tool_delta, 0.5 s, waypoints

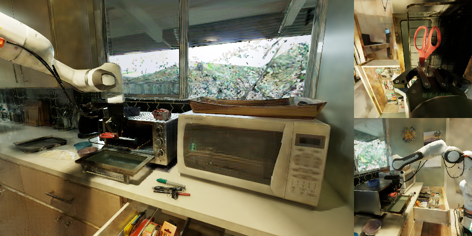R -296 228 766, 1 100 -1, 41 0 91, 20. Camera 410, 0 17 98, 100 0 0

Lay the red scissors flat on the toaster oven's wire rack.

R500497510501501500480
